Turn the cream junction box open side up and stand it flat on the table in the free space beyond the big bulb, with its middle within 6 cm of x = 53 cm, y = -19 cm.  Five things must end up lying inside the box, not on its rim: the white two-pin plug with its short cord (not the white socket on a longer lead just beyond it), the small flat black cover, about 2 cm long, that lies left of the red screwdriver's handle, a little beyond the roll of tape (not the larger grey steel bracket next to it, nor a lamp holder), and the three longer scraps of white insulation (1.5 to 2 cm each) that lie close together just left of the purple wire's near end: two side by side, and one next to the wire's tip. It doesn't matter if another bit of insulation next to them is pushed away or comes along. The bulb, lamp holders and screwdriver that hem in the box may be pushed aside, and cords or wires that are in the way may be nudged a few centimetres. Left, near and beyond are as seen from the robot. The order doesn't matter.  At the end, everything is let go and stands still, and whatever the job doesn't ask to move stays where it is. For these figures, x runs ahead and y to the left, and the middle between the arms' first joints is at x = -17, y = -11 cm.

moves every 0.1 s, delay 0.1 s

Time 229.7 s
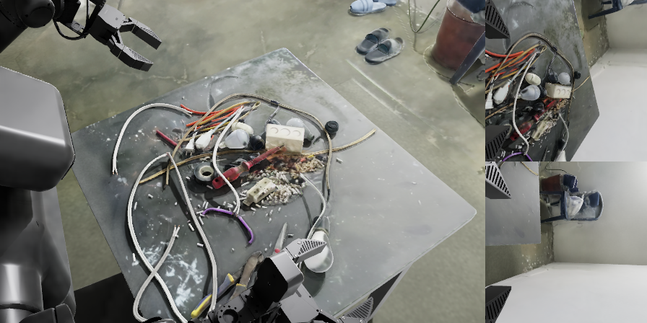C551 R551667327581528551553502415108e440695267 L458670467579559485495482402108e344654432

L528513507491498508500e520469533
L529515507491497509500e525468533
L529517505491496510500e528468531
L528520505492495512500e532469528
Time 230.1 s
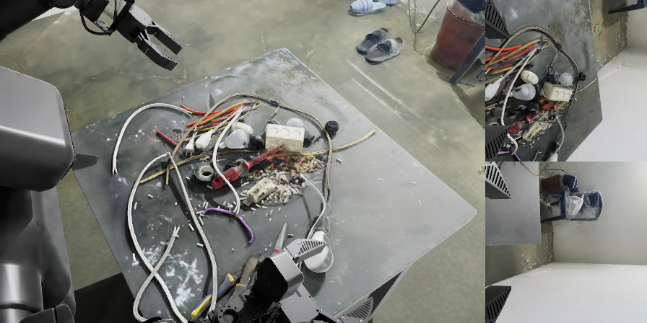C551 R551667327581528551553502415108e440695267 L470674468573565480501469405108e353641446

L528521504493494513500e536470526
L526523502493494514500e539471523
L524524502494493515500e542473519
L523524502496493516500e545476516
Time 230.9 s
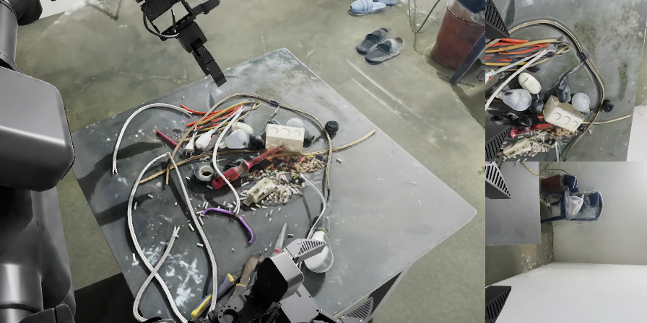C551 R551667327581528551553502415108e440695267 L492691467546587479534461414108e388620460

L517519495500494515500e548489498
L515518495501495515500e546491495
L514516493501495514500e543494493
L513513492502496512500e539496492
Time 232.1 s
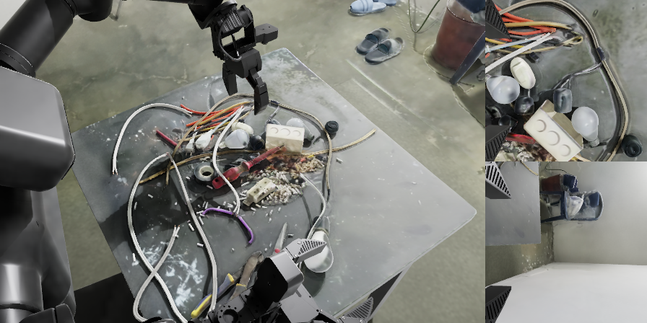C551 R551667327581528551553502415108e440695267 L508703456506599488559487420108e429614452

Le503501499
hold
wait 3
L505500501500499499500e503502499
L519499502502497498500e508505496
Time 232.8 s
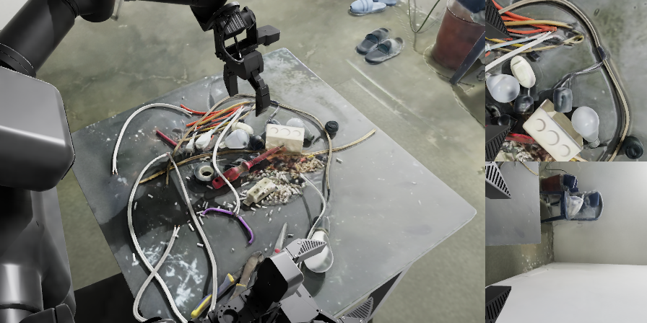C551 R551667327581528551553502415108e440695267 L508703456505599489560488421108e431615451

L536498501505492496500e513510494
L548497497505488494500e516514492
L550497494503484495500e519518489
L546499491501480497500e521523486
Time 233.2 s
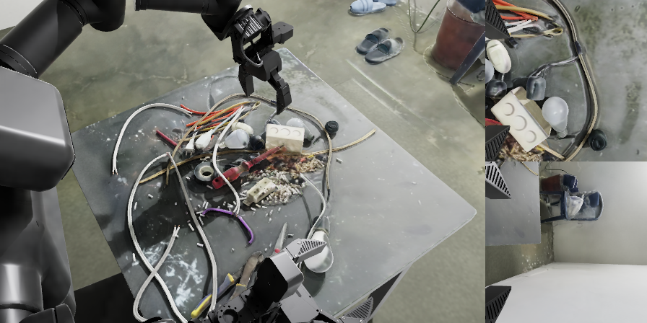C551 R551667327581528551553502415108e440695267 L523702457512599498570490430108e436619448

L537503488498477500500e520526485
L524508483494475503500e518527484
L512512479490475506500e515527485
L500516476488477509500e513526485
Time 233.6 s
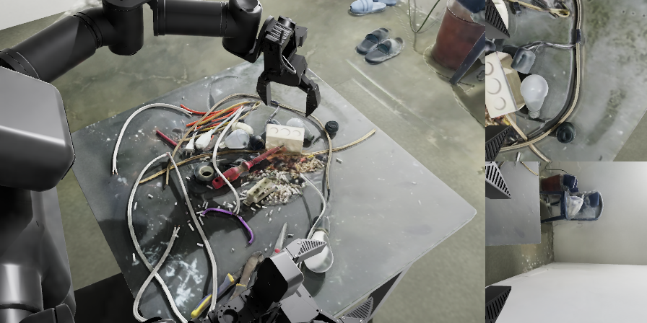C551 R551667327581528551553502415108e440695267 L536704453509600499591491459108e444629442

L494516476487480509500e509522487
L492513479489486508500e506517491
L495508488493492505500e504510494
L499503494497497501500e501504497
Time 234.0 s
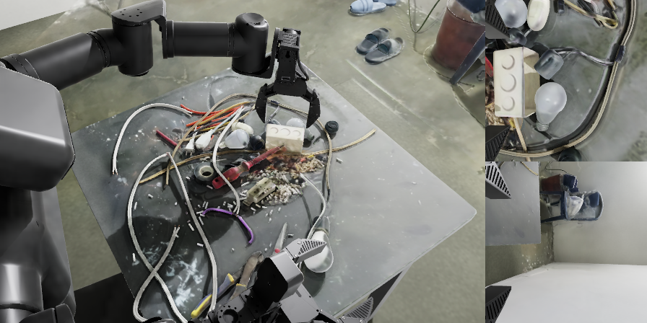C551 R551667327581528551553502415108e440695267 L533710444498599484599500483108e447637438

hold
hold
hold
hold
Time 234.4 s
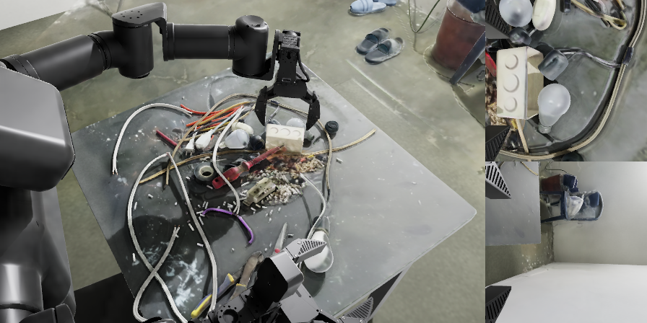C551 R551667327581528551553502415108e440695267 L533711443498598483599500485108e448638437

hold
L501503503499499500500
L501507504497499501500
L501508504497499501500
L500505504
L500505501
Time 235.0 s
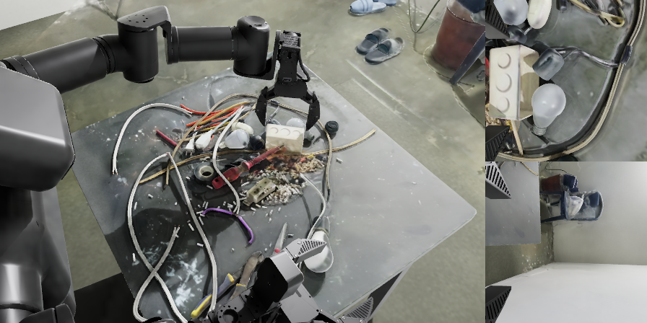C551 R551667327581528551553502415108e440695267 L533713445497598480599500486108e450639434

L501506498e502510494
L500507497e502511494
L501506493496500499500
L500504497
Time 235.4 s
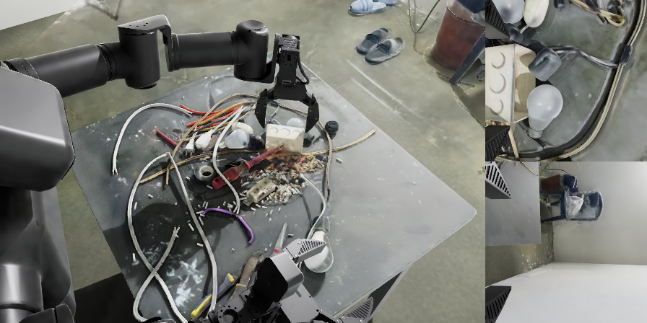C551 R551667327581528551553502415108e440695267 L533715445497598480599500486108e451641432

L501504499
L501503498
L501503499
L500504499
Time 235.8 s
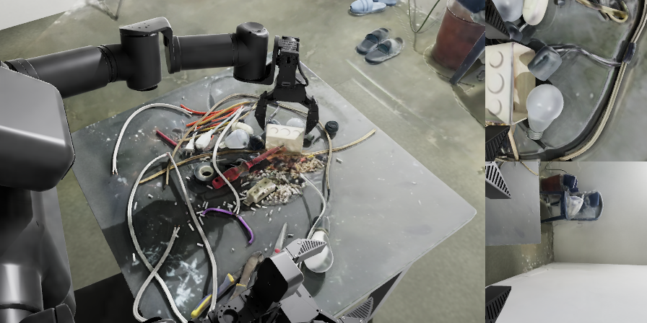C551 R551667327581528551553502415108e440695267 L533717444497598479599500486108e452642431

L500504499e499506500
L500503499
L501502496
L500502499
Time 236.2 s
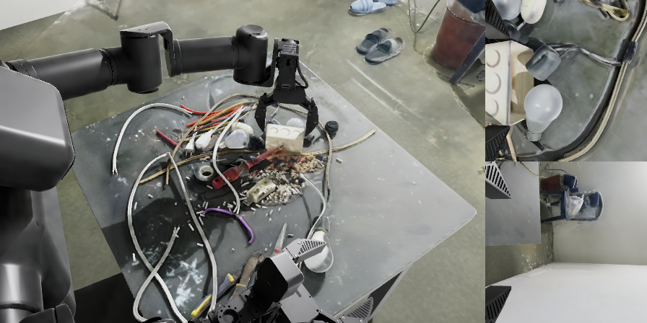C551 R551667327581528551553502415108e440695267 L533718444497598479599500486108e452643430

L500503499
L500503499
L500503498
L501503498
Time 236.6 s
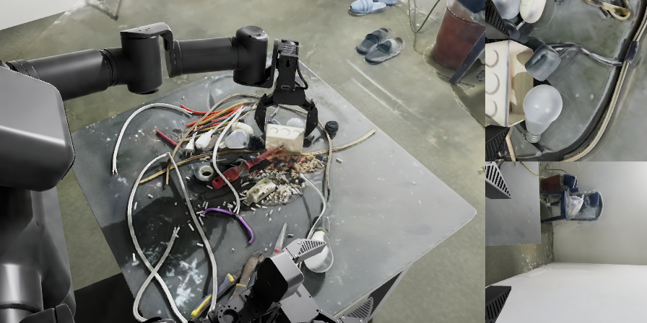C551 R551667327581528551553502415108e440695267 L533719444497598479599500486108e452643430

L501503499
L500503499
L500502500
L500502500
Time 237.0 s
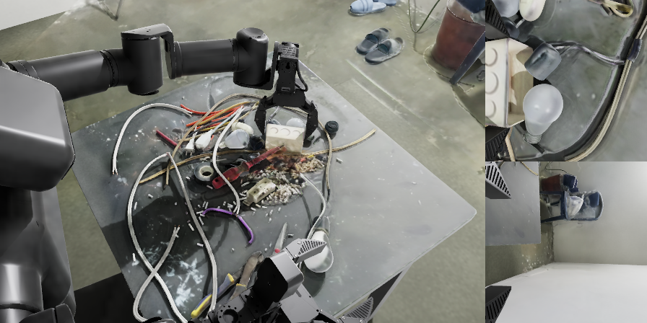C551 R551667327581528551553502415108e440695267 L533720444497598479599500486108e452643430

hold
hold
hold
hold
L500501500501500500460
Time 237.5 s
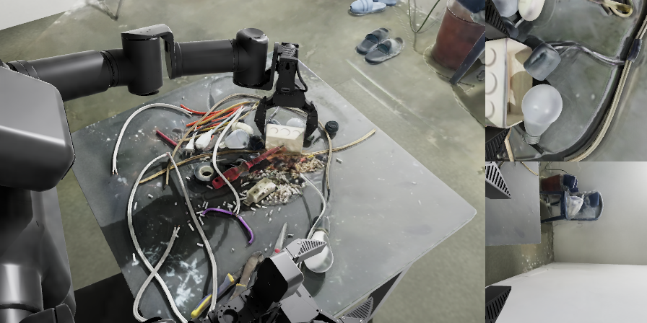C551 R551667327581528551553502415108e440695267 L533720444497598479599500486108e452643430

L500500500501500500460
L500500500500500500460
L500500500500500500460
L500500500500500500460
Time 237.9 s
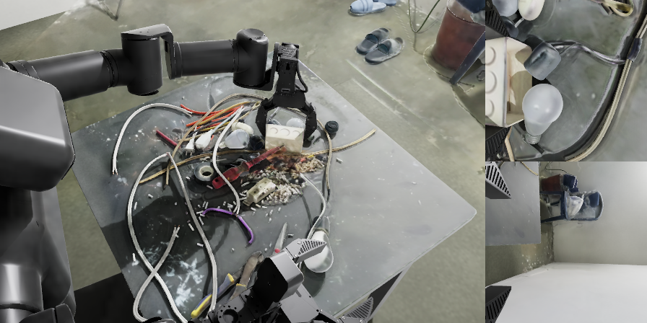C551 R551667327581528551553502415108e440695267 L533720444497598479599500485102e452644430

L500500500500500500460
L500494500
L500488500
L501484499
L502487499
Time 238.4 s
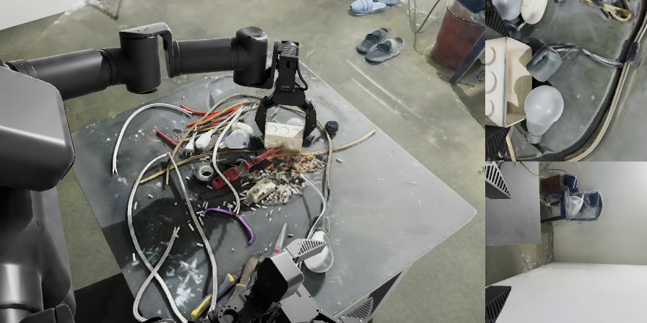C551 R551667327581528551553502415108e440695267 L533718444496598480599501486102e451644431

L502487500503500499490
L501485500505500499490
L501484498506501498490
L501484498507501499490
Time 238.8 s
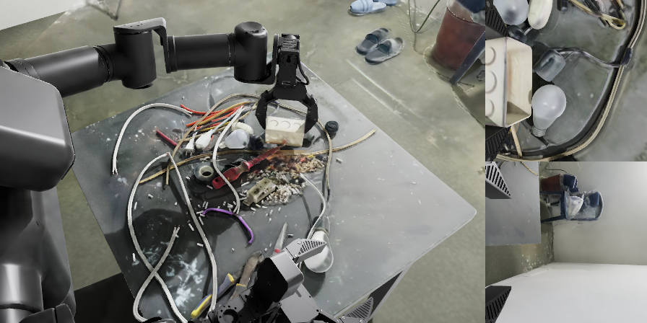C551 R551667327581528551553502415108e440695267 L533713444498599484599500487102e447643435

L500490499505501500490
L502488499507501499490
L500486501510500498490
L501483499512501498490
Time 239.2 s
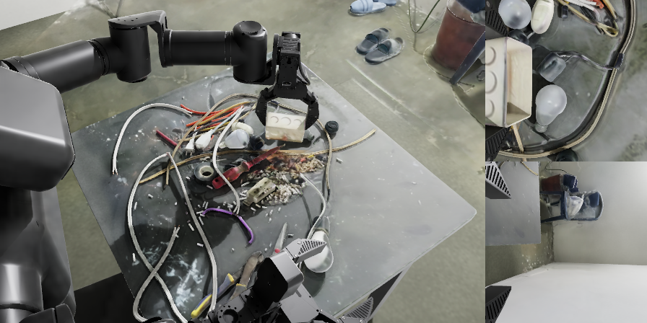C551 R551667327581528551553502415108e440695267 L533708445499600495599500487102e445641439

L501489499508501499490
L501488499508501499490
L500486502511500498490
L501483500512501498490
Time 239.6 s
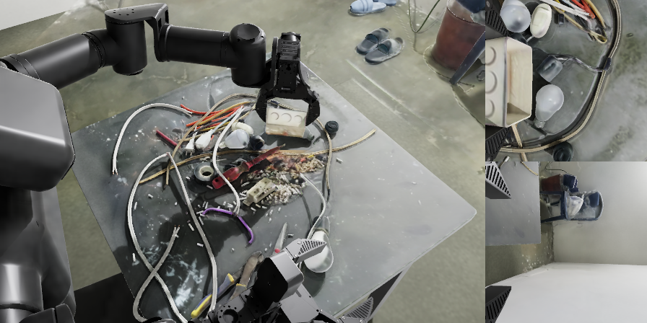C551 R551667327581528551553502415108e440695267 L533703445501599511599500487102e443638441

L501489499507501499490
L501494500503501500490
L500498501e500493501
hold
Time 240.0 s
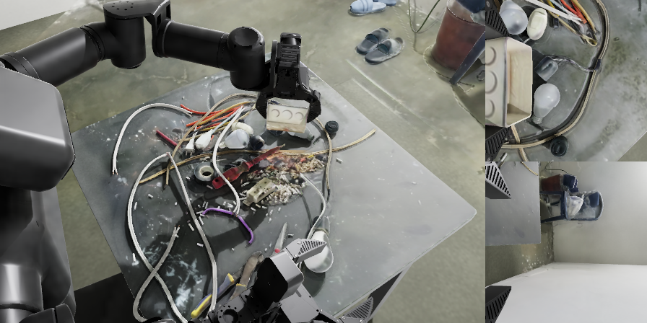C551 R551667327581528551553502415108e440695267 L533701445502599517599501486102e443635442

L501497501
L501498500
hold
hold
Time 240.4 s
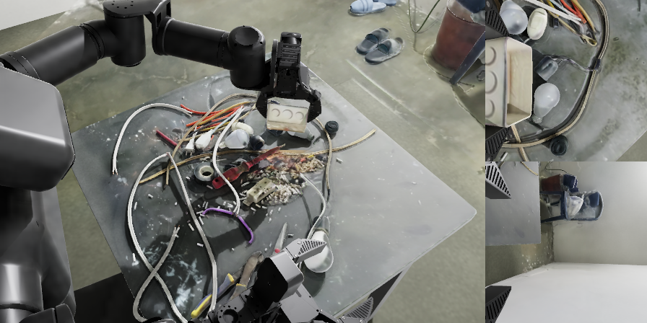C551 R551667327581528551553502415108e440695267 L533700445502598517599500486102e443634442

L502500500501501499490e500499501
L510501502503502496490e501500499
L520502504506505493490e503500497
L529503503508507491490e506501495
L536502502511510488490e507501493
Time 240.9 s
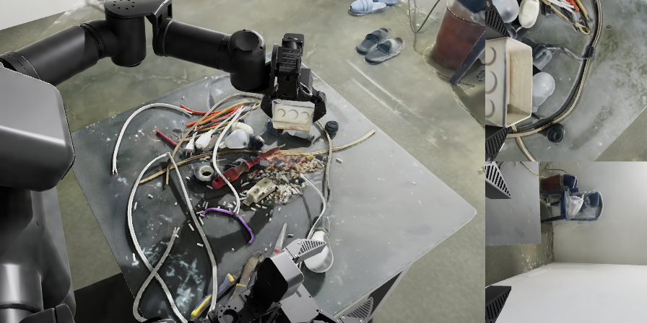C551 R551667327581528551553502415108e440695267 L539701446511597523598494481102e444634441

L543501500513513486490e507501493
L547499495514517485490e509501492
L550496488514520484490e510500491
L550495480515522485490e510500490
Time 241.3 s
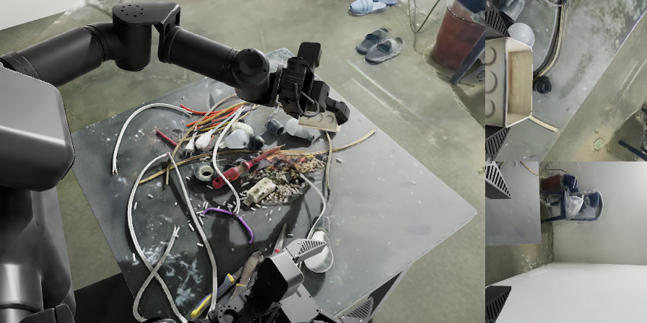C551 R551667327581528551553502415108e440695267 L562700444543583535585476453102e448635438

L548494470515525485490e511501488
L545495459514529486490e510501489
L537498453514530488490e510501489
L529502444514531490490e510501488
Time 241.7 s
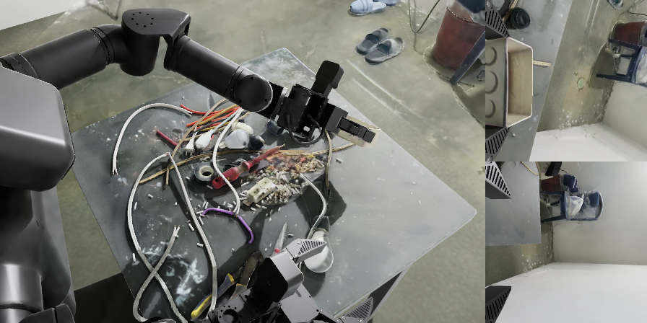C551 R551667327581528551553502415108e440695267 L579697430570566529557473422102e451635434

L520508439513532493490e510501488
L511513439512531495490e509500488
L503516442511530497490e508500489
L495520446510528499490e507500490
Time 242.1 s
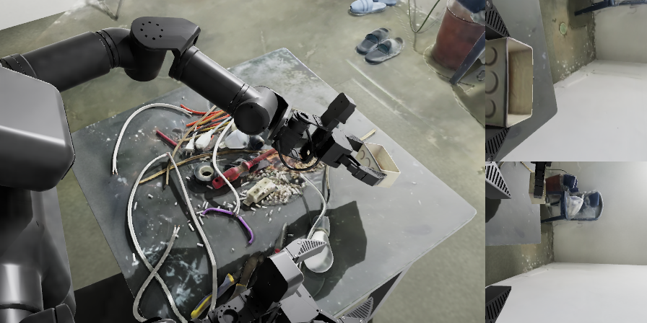C551 R551667327581528551553502415108e440695267 L587700403584554502511485402102e455636429

L490520454509525501490e506500492
L487521462508522502490e505499493
L487517471506517501490e504499494
L489514481505512501490e503499496
